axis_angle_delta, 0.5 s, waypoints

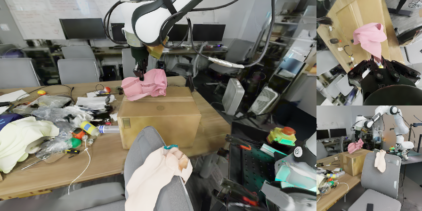R 678 -67 501, 13 -26 -95, -24 93 -29, 26. Camera 336 431 764, 37 -72 -59, -88 -47 3

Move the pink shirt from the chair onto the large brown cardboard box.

position: 3.4 -4.7 -6.8; rotation: -0.71 -0.67 0.23 36.9; gripper: 0.0
